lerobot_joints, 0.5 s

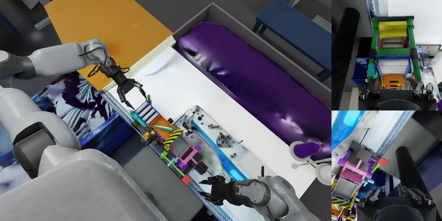R joints 68 37 -121 125 -140 3 47, 236 -114 240, -26 38 -89, -80 -60 -2, 29. L joints 78 -11 -20 -90 142 22 -70, 304 308 180, 2 -80 -60, 100 2 1, 73. Camera 137 -34 1086, 24 25 -94, 73 -69 0
{"right_j1.pos": 67.9, "right_j2.pos": 37.4, "right_j3.pos": -120.8, "right_j4.pos": 125.0, "right_j5.pos": -140.4, "right_j6.pos": 3.3, "right_j7.pos": 47.4, "right_grip.pos": 33, "left_j1.pos": 78.2, "left_j2.pos": -11.0, "left_j3.pos": -20.0, "left_j4.pos": -89.9, "left_j5.pos": 142.3, "left_j6.pos": 22.4, "left_j7.pos": -70.1, "left_grip.pos": 81}

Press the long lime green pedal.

{"right_j1.pos": 67.9, "right_j2.pos": 37.4, "right_j3.pos": -120.8, "right_j4.pos": 125.0, "right_j5.pos": -140.4, "right_j6.pos": 3.3, "right_j7.pos": 47.4, "right_grip.pos": 34, "left_j1.pos": 80.9, "left_j2.pos": -8.1, "left_j3.pos": -21.7, "left_j4.pos": -88.9, "left_j5.pos": 139.7, "left_j6.pos": 24.2, "left_j7.pos": -70.5, "left_grip.pos": 80}
